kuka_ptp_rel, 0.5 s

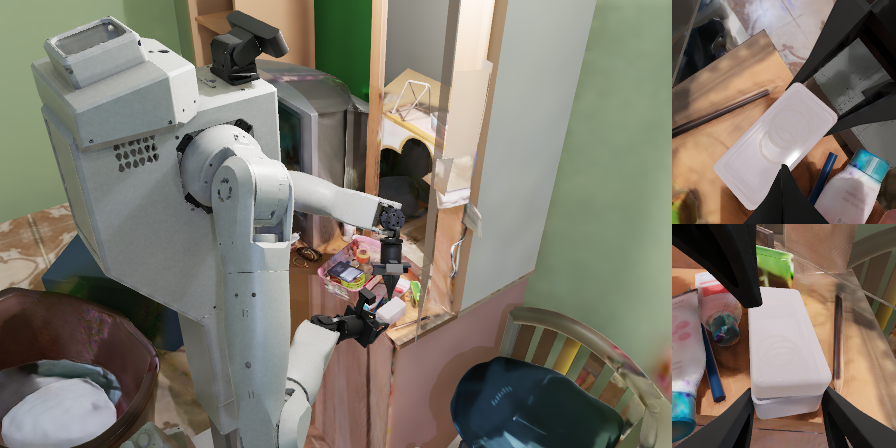R joints 23 -32 36 108 -24 3 -39, 382 -139 14, 93 2 -37, 2 -100 0, 42. L joints 39 21 -69 -85 -13 16 75, 436 -112 57, -32 -39 -87, -81 59 3, 0. Camera -426 -1042 1155, 49 67 -56, 81 -59 0

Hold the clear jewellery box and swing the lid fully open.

R: PTP_REL {A1 0.97, A2 1.20, A3 -1.19, A4 0.02, A5 1.10, A6 -0.47, A7 0.87}
R: GRIP(32.6)
L: PTP_REL {A1 -2.61, A2 2.66, A3 1.59, A4 -0.61, A5 1.44, A6 -6.76, A7 -3.67}
